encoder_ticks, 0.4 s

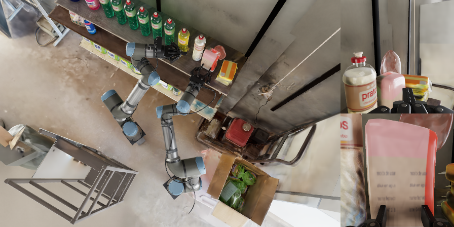R joints -29 -107 -51 -24 50 1, 607 158 808, 94 34 -1, 34 -94 0, 48. L joints 89 -87 40 -126 -130 4, 502 257 954, 74 -67 -6, -67 -74 0, 0. Camera 22 -206 2099, 17 20 -96, 78 -63 0
1721,828,1471,1773,2617,2062,48,3061,1059,2498,611,570,2096,0

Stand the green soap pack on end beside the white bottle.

1732,846,1453,1773,2606,2062,48,3061,1059,2498,611,570,2096,0
